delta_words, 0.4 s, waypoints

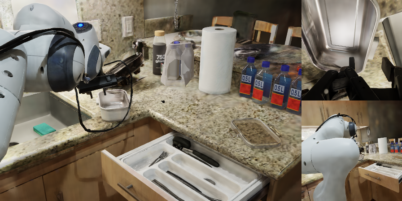R -206 468 1136, 1 85 52, -96 16 -23, 44. Camera 553, 0 40 92, 100 0 0

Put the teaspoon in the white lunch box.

R right 54 up 28 near 41 tipnear 4 ccw 4 close 5
